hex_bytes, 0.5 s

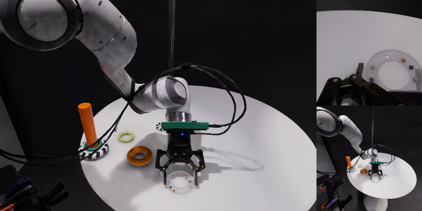R 62 516 436, -1 62 -79, -100 -1 0, 87. Camera 525, 0 49 87, 100 1 0

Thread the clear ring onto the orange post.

B328A450A8A081779E784
